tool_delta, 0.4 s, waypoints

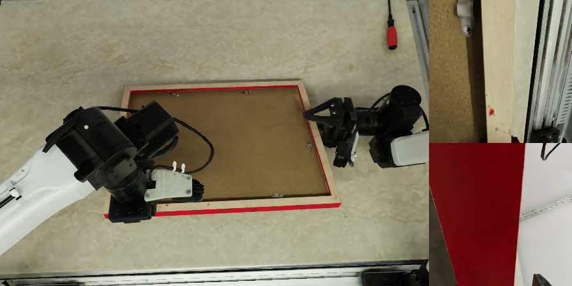R 204 689 222, -100 3 1, -3 -92 39, 50. L -123 599 34, 11 95 -30, 5 -31 -95, 16. Camera 758, 0 97 25, 100 0 0

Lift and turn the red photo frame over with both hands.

R504498509502506501459 L500500500500500500486
